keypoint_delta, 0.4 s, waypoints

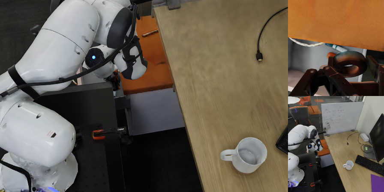R -123 1322 792, 13 93 33, 31 28 -91, 63. Camera 1121, 0 88 47, 100 0 0

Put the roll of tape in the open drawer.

R469554505507511464517477556
